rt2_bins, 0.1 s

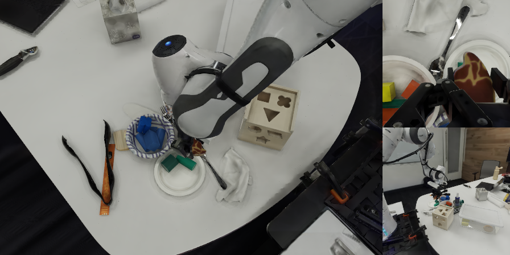R 471 276 122, -27 0 -96, -31 95 9, 52. Camera 219 508 918, 34 -30 -89, -65 -76 0

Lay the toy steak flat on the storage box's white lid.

0 133 118 131 128 128 129 220
